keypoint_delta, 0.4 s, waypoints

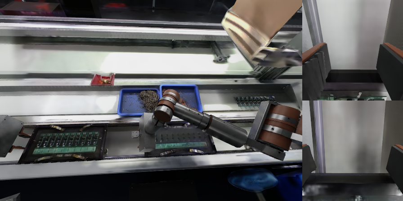R -21 586 150, -26 97 -1, -5 -1 100, 72. L -565 589 126, 0 100 0, -5 0 100, 44. Camera 597, 4 84 54, 100 -5 0

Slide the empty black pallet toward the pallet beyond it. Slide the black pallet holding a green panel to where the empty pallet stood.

R541499502503501496502501505 L545501503503500504502500495
